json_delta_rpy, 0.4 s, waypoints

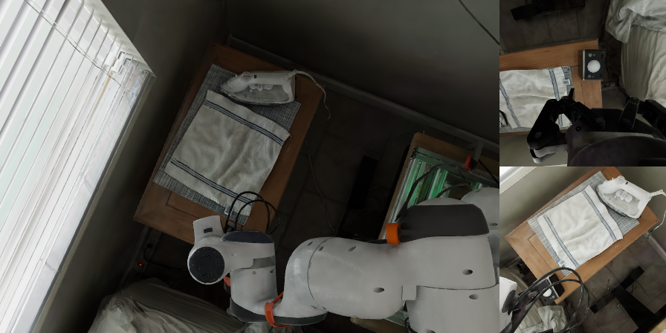R 521 210 170, 0 1 -100, 19 98 1, 87. Camera 482 79 1266, 3 -10 -99, -94 -34 0

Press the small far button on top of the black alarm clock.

{"done": true}
